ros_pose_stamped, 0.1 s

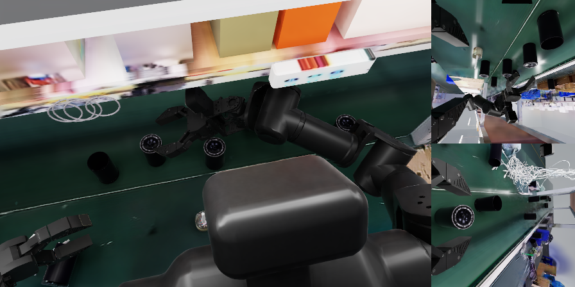R 440 148 140, 14 86 -50, 99 -17 -1, 84. L 202 296 207, 32 -88 -35, 12 -32 94, 100. Camera 0 73 881, 46 -9 -88, -20 -98 0
right_pose: {position: {x: 0.4398, y: 0.1478, z: 0.1397}, orientation: {x: -0.663, y: -0.556, z: -0.381, w: 0.326}}
right_gripper: {position: 0.0841}
left_pose: {position: {x: 0.2021, y: 0.2958, z: 0.2071}, orientation: {x: 0.807, y: 0.143, z: 0.099, w: 0.564}}
left_gripper: {position: 0.1001}

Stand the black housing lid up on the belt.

right_pose: {position: {x: 0.4398, y: 0.1372, z: 0.1537}, orientation: {x: -0.663, y: -0.556, z: -0.383, w: 0.323}}
right_gripper: {position: 0.0844}
left_pose: {position: {x: 0.2023, y: 0.2960, z: 0.2071}, orientation: {x: 0.808, y: 0.143, z: 0.098, w: 0.563}}
